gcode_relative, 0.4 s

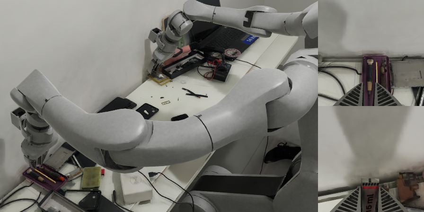R 706 -333 39, 46 -9 -88, -19 -98 0, 26. L 648 400 111, 38 0 -93, -1 -100 0, 16. Camera -79 780 926, 43 -64 -63, -83 -55 -1

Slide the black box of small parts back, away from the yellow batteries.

T1 G91 G1 X-0.4 Y-0.5 Z5.8 A-0.2 B0.0 C0.1 S36.2
T2 G91 G1 X0.0 Y0.0 Z0.0 A0.0 B0.0 C0.0 S17.7
